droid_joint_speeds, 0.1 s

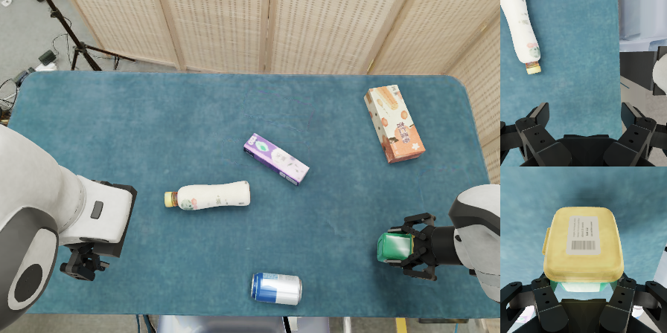R joints -2 2 -21 -149 42 133 -6, 385 -323 96, 4 50 -86, -99 10 1, 60. L joints 0 -40 0 -154 0 112 46, 321 247 287, -5 0 -100, -100 2 5, 85. Camera 256 4 847, 36 3 -93, 10 -100 1

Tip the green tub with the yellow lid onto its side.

[-0.06, 0.16, 0.01, 0.09, 0.11, -0.12, -0.18, 0.77, 0.00, 0.00, 0.00, 0.00, 0.00, 0.00, 0.00, 0.00]
